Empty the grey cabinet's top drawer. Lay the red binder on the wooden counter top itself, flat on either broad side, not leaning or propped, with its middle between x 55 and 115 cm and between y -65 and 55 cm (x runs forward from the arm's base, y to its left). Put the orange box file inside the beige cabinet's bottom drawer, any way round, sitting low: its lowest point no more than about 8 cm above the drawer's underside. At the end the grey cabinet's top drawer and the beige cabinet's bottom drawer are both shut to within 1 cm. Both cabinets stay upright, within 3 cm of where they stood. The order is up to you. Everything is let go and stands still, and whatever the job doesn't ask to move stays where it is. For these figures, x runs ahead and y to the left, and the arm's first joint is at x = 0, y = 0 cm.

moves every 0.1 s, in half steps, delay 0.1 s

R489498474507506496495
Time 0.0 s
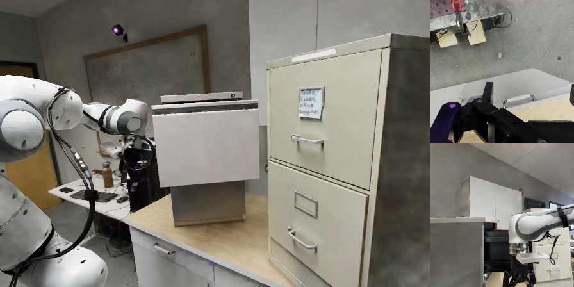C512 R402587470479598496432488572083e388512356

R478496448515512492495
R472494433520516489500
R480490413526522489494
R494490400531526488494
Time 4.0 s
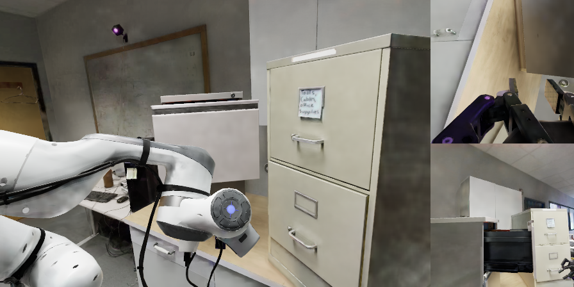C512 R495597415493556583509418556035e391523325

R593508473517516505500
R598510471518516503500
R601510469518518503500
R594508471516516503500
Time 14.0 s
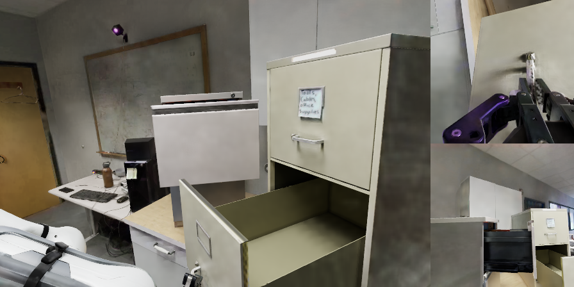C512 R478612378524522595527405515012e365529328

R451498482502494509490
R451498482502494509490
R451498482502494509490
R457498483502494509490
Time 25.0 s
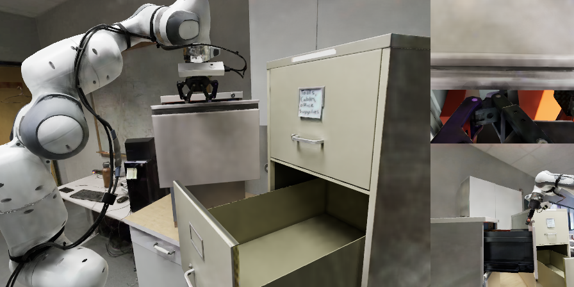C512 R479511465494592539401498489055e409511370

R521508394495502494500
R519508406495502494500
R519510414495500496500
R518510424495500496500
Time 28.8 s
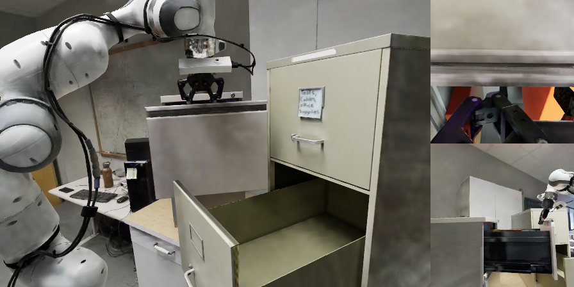C512 R484511445495591540401498490055e406511360

R538454626525500499500
R543458629528500498500
R542462621528500498500
R544466621528500498500
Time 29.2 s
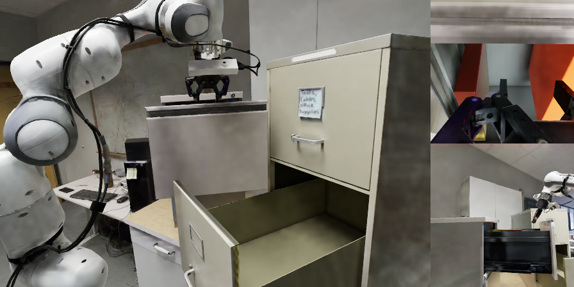C512 R489509457494587548401498490055e410511367

R545464624530500498500
R540464614527500500500
R542466619527500500500
R545468624528502498500
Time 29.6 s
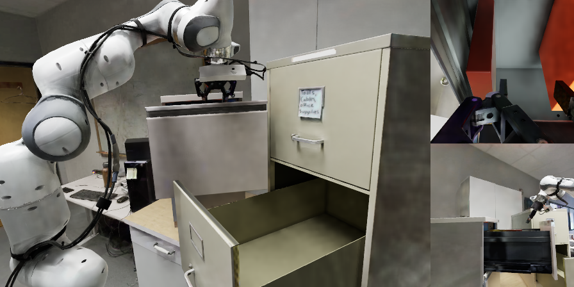C512 R495508468492582557401498490055e413511373

R541470616526502497500
R542478621526502497500
R538482618523502499500
R536484613523502499500
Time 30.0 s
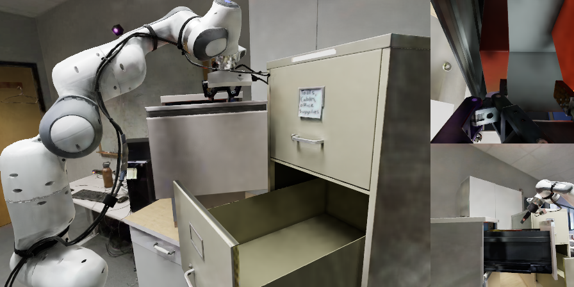C512 R500508479492576564401498490055e417512379

R528480589518502497500
R524480582517502499500
R520478575515502498500
R518478574515502498500
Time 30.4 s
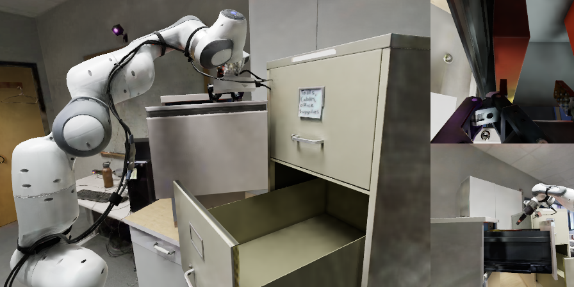C512 R504510488492573568401498490055e419514383

R516478572515502498500
R515478569515502498500
R512478564513502498500
R511478562513500498500
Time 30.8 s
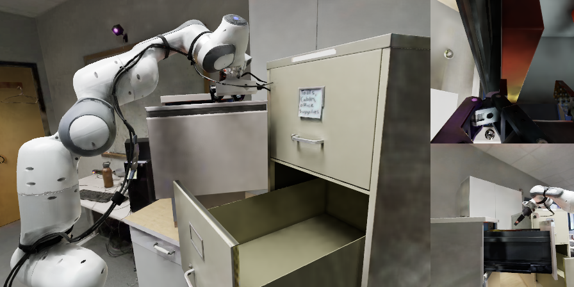C512 R506512492492572569401499490055e420515386

R510476559513500498500
R512476560513502498500
R508476557513502500500
R506474552511502499500
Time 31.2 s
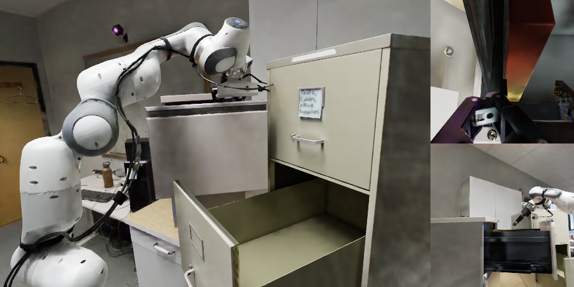C512 R507512494492571570401499490055e421515387

R505474547511502499500
R504472545511502499500
R502472544511502499500
R502472544511502499500
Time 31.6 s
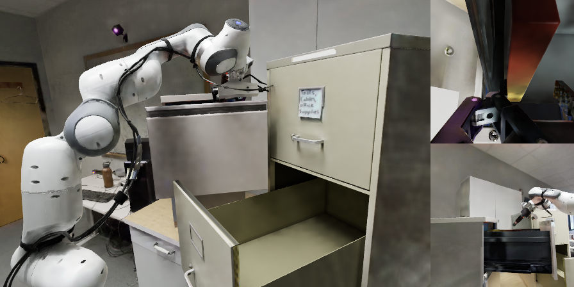C512 R507512495492570571401499490055e422516388

R501476538509502498500
R502484528
R500490515
R499494504
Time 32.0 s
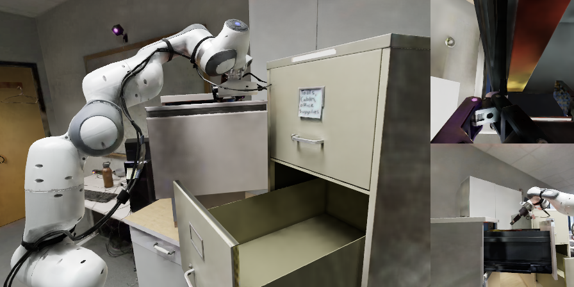C512 R507510500493567574401501490055e423516390

R499496498
R499498496
R499500496
R497502497
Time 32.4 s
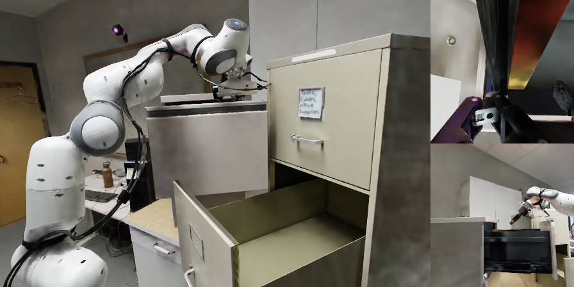C512 R508509501494567574400501491055e423517391

R497502497
R494502498
R497502497
R497502497
R497502497
R497502497
R496530507492498500500
R495554515484498499500
R497562518482498499500
R499570518478498498500
